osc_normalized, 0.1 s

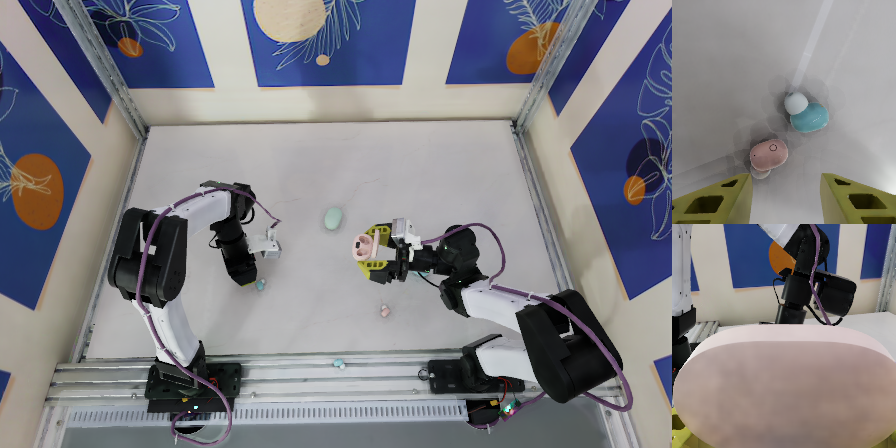R 214 -65 201, 17 99 0, 99 -17 -2, 58. L 235 213 36, -31 -9 -95, -88 -36 32, 32. Camera -179 -9 961, 52 0 -86, -2 -100 -1

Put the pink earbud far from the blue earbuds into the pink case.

[0.000, 0.000, 0.000, 0.000, 0.000, 0.000, 0.62, -0.001, 0.000, -0.015, 0.000, 0.000, 0.000, 0.33]
